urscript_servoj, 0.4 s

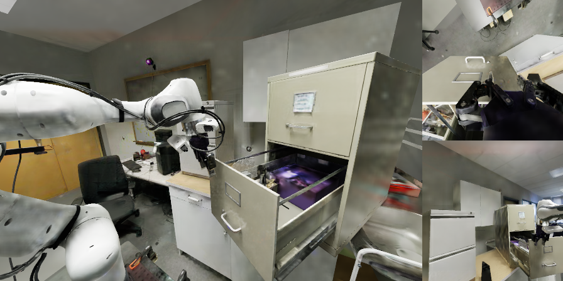R joints -12 -42 -12 -135 -10 106 8, 339 -191 388, 20 -9 -98, 48 88 2, 65. Camera -84 -493 639, 81 53 -24, 54 -84 -5
servoj([-0.2149, -0.7377, -0.2152, -2.3518, -0.1686, 1.8471, 0.1447])
rq_move(66)

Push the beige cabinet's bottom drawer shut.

servoj([-0.2048, -0.5781, -0.2461, -2.2293, -0.1639, 1.8798, 0.1062])
